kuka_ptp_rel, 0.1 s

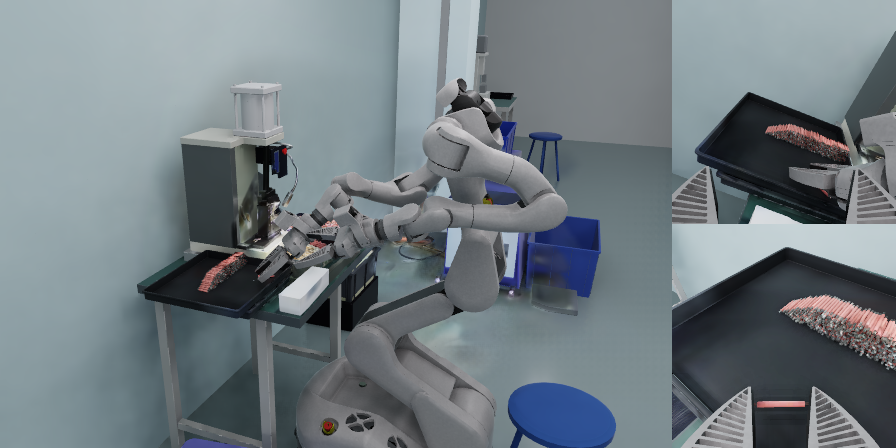R joints -43 -12 -52 -104 57 -58 -38, 537 184 42, 58 45 -67, 61 -79 0, 48. L joints 142 -18 -9 -167 -18 30 -11, 352 256 180, 93 0 -38, 13 -93 33, 119. Camera -316 1663 825, 35 -87 -34, -93 -38 0

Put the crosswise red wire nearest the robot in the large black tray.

R: PTP_REL {A1 -0.06, A2 -0.06, A3 -0.40, A4 0.50, A5 -0.41, A6 0.68, A7 0.37}
R: GRIP(46.7)
